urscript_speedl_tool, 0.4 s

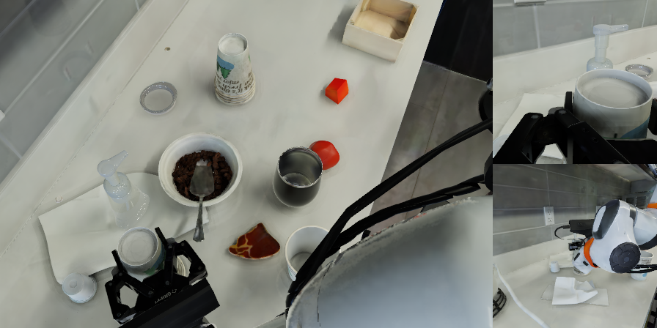R -165 647 203, -51 19 84, 86 2 52, 66. Camera 789, 0 88 47, 100 0 0

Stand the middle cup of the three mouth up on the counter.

speedl(in_tool([0.127, -0.001, -0.027, 0.00, 0.00, -0.01]), a=5)
rq_move(64)
